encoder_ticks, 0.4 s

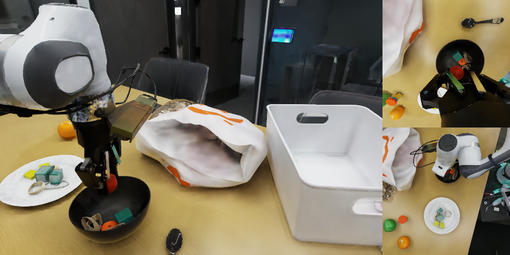R joints 24 -20 -25 -147 -10 132 -96, 429 -2 104, 3 3 -100, -98 -21 -3, 42. Camera 109 -335 447, 82 34 -45, 37 -93 -3
2323,1823,1767,377,1937,3548,958,42

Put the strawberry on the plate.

2331,1822,1780,374,1942,3553,974,2
